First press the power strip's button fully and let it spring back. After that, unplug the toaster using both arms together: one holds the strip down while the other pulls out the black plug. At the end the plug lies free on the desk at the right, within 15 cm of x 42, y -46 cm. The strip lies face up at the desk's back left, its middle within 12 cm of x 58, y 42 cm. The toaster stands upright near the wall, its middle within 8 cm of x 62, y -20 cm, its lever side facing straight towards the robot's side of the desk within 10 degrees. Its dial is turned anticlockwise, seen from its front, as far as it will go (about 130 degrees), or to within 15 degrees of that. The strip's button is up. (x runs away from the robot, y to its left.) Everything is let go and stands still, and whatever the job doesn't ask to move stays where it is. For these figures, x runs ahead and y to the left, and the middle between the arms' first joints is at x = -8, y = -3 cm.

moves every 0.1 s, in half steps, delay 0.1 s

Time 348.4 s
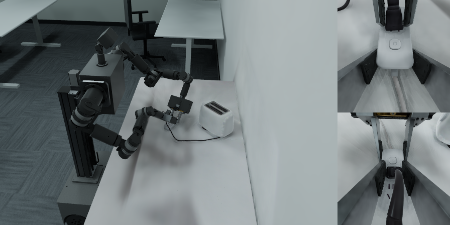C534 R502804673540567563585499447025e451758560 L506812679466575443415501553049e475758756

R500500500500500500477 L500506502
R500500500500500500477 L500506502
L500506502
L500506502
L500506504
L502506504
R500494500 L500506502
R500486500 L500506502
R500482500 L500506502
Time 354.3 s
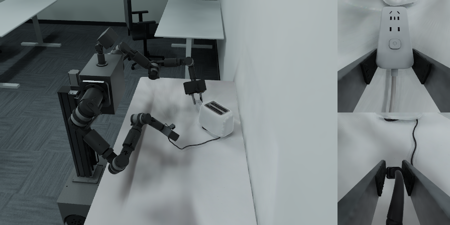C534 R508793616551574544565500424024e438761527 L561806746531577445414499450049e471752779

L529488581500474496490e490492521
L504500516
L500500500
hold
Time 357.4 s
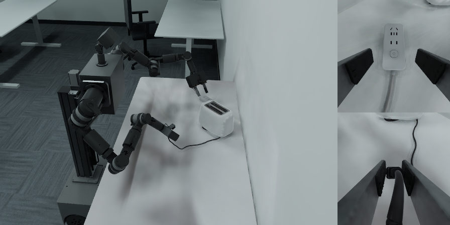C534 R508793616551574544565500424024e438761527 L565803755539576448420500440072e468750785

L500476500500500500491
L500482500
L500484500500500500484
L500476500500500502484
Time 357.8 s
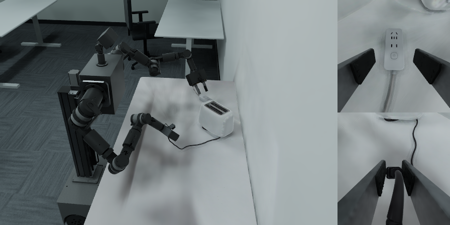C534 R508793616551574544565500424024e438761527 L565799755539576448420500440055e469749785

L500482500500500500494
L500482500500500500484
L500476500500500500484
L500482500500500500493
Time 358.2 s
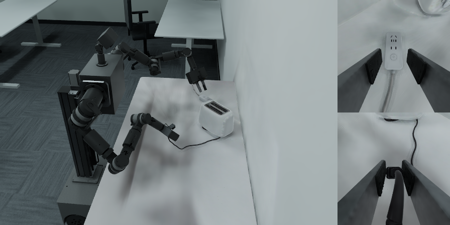C534 R508793616551574544565500424024e438761527 L565794755538576448420500440037e469748786

L500496500
hold
hold
hold
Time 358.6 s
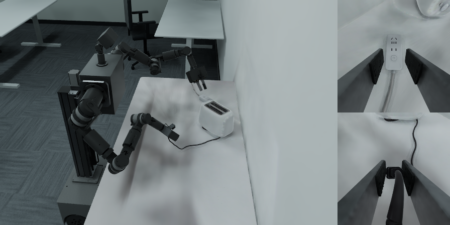C534 R508793616551574544565500424024e438761527 L565793755538577448420500440035e470747785

L505496493e502498498
L519490472500498498500e509494493
L536478442500496496500e517490486
L551466412499494492500e526484477
L558452385497492490500e531478468
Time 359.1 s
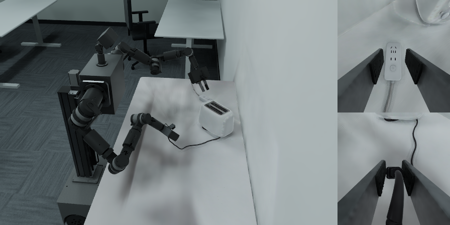C534 R508793616551574544565500424024e438761527 L571789744542575449422501437035e473744782

L557442361493494489500e536470462
L551432341490496487500e538464458
L537426329489498487500e537462454
L520422323486502485500e535460452
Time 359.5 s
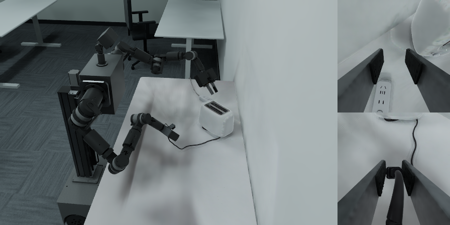C534 R508793616551574544565500424024e438761527 L582776712550568446425503434035e480738774

L505424324486504485500e529458454
L487430332485506490500e525460455
L477438350485508492500e521464457
L472452376487508493500e514468466
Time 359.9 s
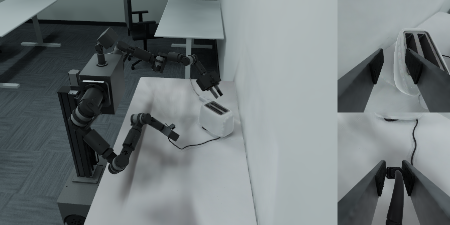C534 R508793616551574544565500424024e438761527 L581763680553559439424501435035e486731766

L474466410491506495500e509476475
L482480448496504496500e506486485
L494492481e501494494
hold
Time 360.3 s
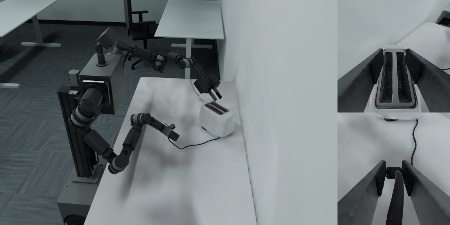C534 R508793616551574544565500424024e438761527 L576757663552553433421500439035e488726761

hold
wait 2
L500510498
L500522496
L502528496
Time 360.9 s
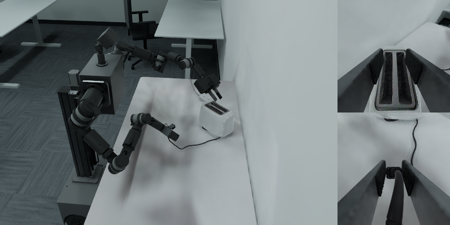C534 R508793616551574544565500424024e438761527 L577759663552553433421500438035e487728760

L502526498e492546481
L502526498e490552479
L500530496
L500528496
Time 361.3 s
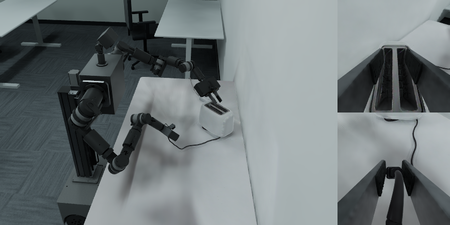C534 R508793616551574544565500424024e438761527 L577765663552553433421500438035e486735758

L502528496
L502528498e493526489
L500526498e493528489
L498528500
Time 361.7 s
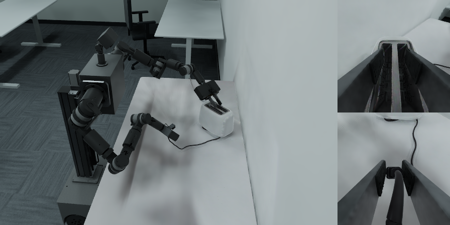C534 R508793616551574544565500424024e438761527 L577770662552553433421500438035e485739756

L498526500
L500516500
L500516500
L500518498
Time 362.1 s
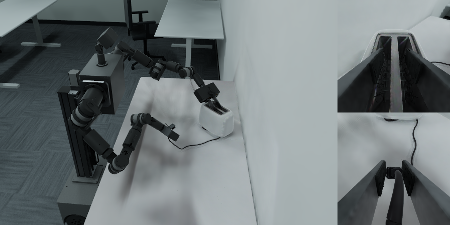C534 R508793616551574544565500424024e438761527 L577774662552553433421500438035e484741756

L500516500
L500514500
L500516500
L500512500
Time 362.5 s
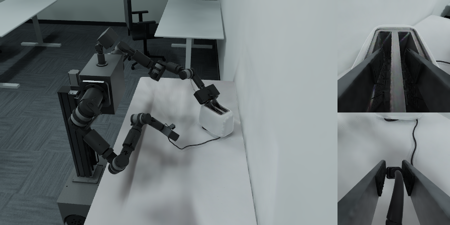C534 R508793616551574544565500424024e438761527 L577778662552553433421500438035e484742755

L500506500500498500465
L500502500500498500465
L500500500500500500488
L500500500500500500488
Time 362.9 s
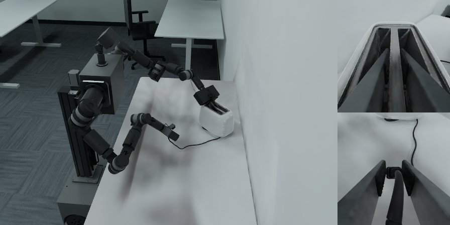C534 R508793616551574544565500424024e438761527 L577778662553553434422500438013e484743755

L500500500500500500488
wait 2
L500492500
L500482500
L500478500
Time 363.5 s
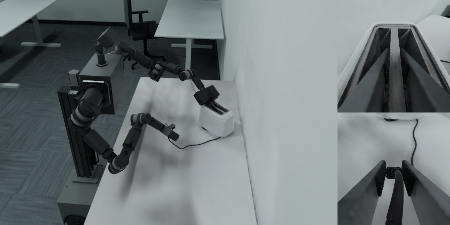C534 R508793616551574544565500424024e438761527 L577778662552554434422500438013e484743755

L500474498
L502472498
L502474500
L500484500
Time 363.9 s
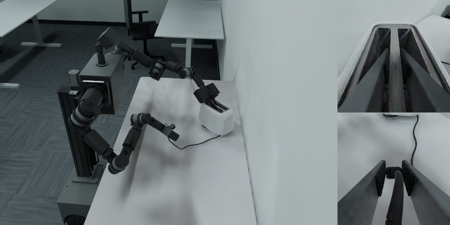C534 R508793616551574544565500424024e438761527 L577774662552555434422500438013e484741756

L500494500
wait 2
L502496498
L502496500
hold
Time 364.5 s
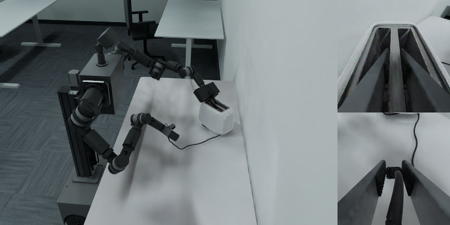C534 R508793616551574544565500424024e438761527 L577773662552554434422500438013e485740756

hold
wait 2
L497500488500498500490
L493500477500494500490
L493500473500492500490
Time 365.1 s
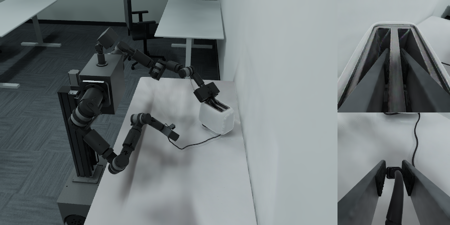C534 R508793616551574544565500424024e438761527 L576773660554554435423499436013e484741754

L493502475502494500490
L493502475502494500490
L493500475500494500490e493520473
L493500475500494498490e490524469
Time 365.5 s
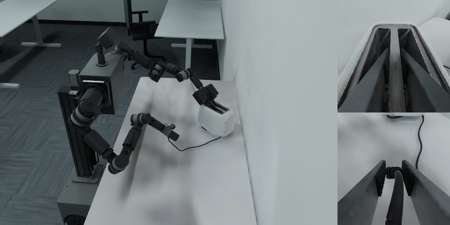C534 R508793616551574544565500424024e438761527 L575773655557555439427500432013e484743749

L491502473500492500490
L491502475500492500490
L493500475500494500490
L493502475500494500490
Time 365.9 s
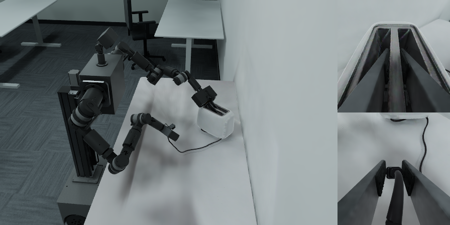C534 R508793616551574544565500424024e438761527 L574773650560554442430500428013e482746743

L493500475500492500490
L493500475502492500490
L493500473500492500490
L493502475500494500490
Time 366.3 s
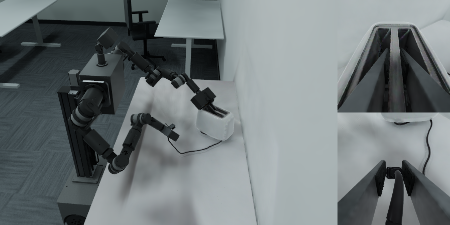C534 R508793616551574544565500424024e438761527 L573773644564554445435500424013e481747737

L491502475500494500490
L491500475500492500490
L493500475500492500490
L493500475502494500490
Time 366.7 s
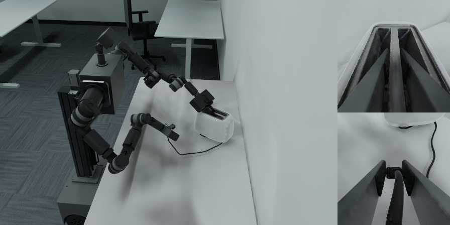C534 R508793616551574544565500424024e438761527 L571773639567554449439500421013e479748731

L493500473502494500490
L493500475500492500490
L493500475500492498490
L491500475500494498490e497488476
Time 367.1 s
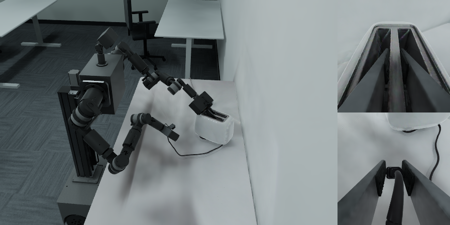C534 R508793616551574544565500424024e438761527 L570773634570554453444501417013e478747724

L491500475500494500490e500484478
L495500476502492500490
L493500475500492500490
L493500477
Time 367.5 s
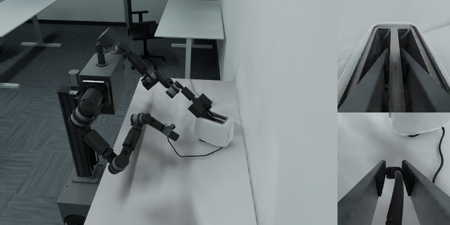C534 R508793616551574544565500424024e438761527 L568773629572554457448500414013e477745719

L496508486500498500490
L497516494
L498514498
L500512500
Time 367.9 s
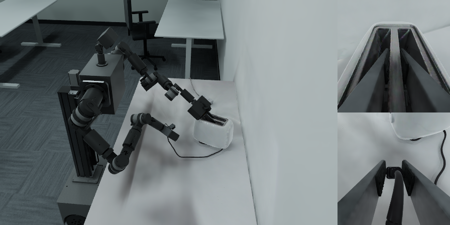C534 R508793616551574544565500424024e438761527 L568775627573554457449500414013e476744716

L500510500
L500510500
L500506500500498500524
L500502500502498500524
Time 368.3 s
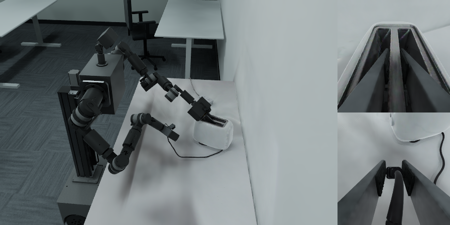C534 R508793616551574544565500424024e438761527 L568776627573554457450500414025e475745716

L500502500502500500511
hold
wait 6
L500490500
L500478500
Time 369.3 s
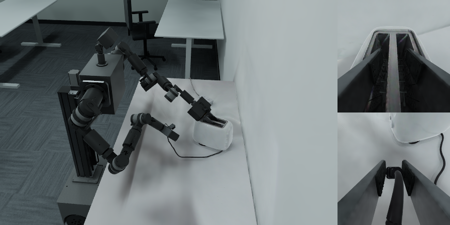C534 R508793616551574544565500424024e438761527 L568776626573554457450500414037e476744716

L500474500
L500474500
L500474500
L500474500
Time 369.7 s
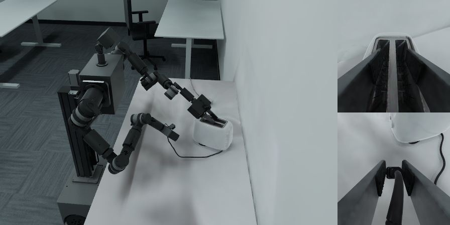C534 R508793616551574544565500424024e438761527 L568770626573553457449501414037e476742715

L500474500
L500474498
L500474500
L500474500e511480507
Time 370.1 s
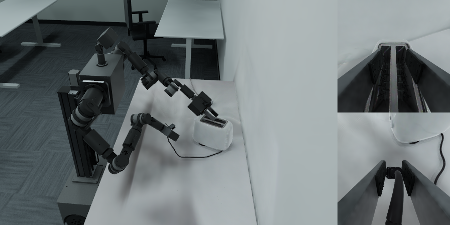C534 R508793616551574544565500424024e438761527 L568765626573554458449501414037e477740715

L500486500e509486507
L502496502
hold
hold
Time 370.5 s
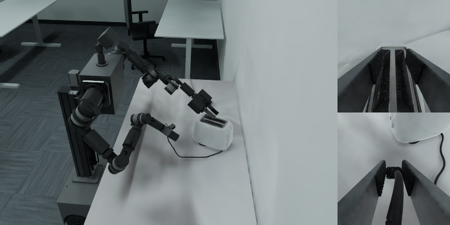C534 R508793616551574544565500424024e438761527 L568763626573553457449500414037e478738716

R513506476496506502490e502496496
R547520416489520509490e505488487
R577532344482538518490e507476477
R585534285479552525490e509466469
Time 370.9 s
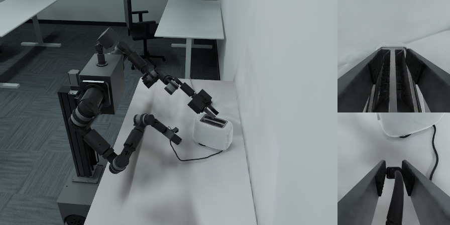C534 R517797598551581530553498415024e439758524 L568763626573553457449500414037e478738716

R568526259483560530490e508462465
R538512262490560533490e506460465
R509502296497554530490e504462467
R491496350503542524490e501470474
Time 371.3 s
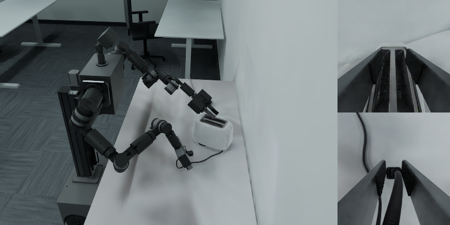C534 R526801550537593503514498401024e441751518 L568763626573553457449500414037e478738716

R488496413504524516490e500482486
R496496468501508506490e502492496
R500498496
hold
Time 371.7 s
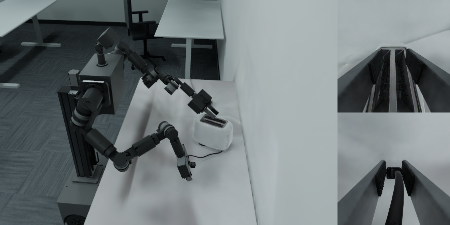C534 R525801538531595501503500400024e441748515 L568763626573553457449500414037e478738716

hold
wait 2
L498502504e501504506
L500508516498506502500e507512525
L502518534498512504500e514522553
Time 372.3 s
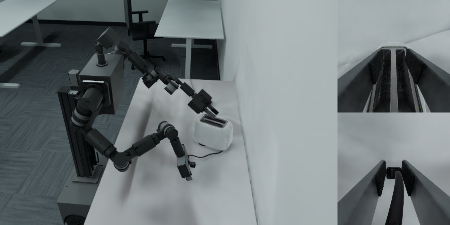C534 R525801538531595501503500400024e441748515 L568763627572554456448500415037e479739720

L498524553499516506500e518528574
L487524562498522504500e516530593
L476520569498526502500e512530609
L462514573498528502500e505526616
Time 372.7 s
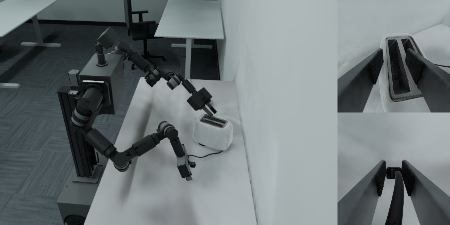C534 R525801538531595501503500400024e441748515 L565767639562555444434498425037e482745737

L448506572500530500500e497518617
L437502567500530498500e491512614
L430498560500530498500e485506604
L433496550500526496500e483500586
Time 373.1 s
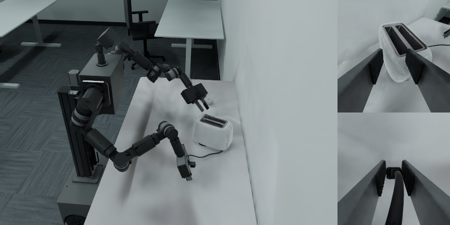C534 R525801538531595501503500400024e441748515 L551768653548554431418499442037e481748759

L444494536500520498500e485498566
L466498522500512500500e490498537
L487500508e496498515
hold
